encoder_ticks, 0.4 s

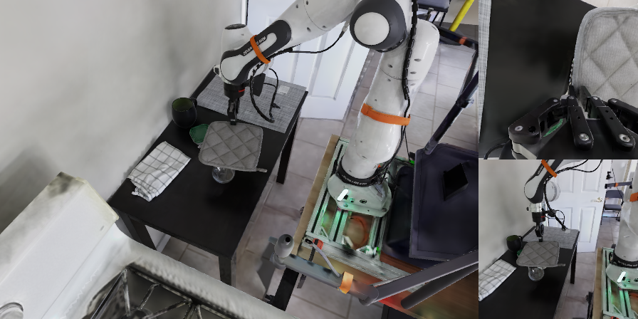R joints 5 2 -11 -138 16 133 -33, 464 -15 165, -8 21 -98, -24 94 22, 10. Camera 99 758 1043, 25 -56 -79, -91 -42 1
2101,2071,1922,482,2226,3562,1671,10

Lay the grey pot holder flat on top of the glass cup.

2130,2089,1954,464,2261,3622,1708,0
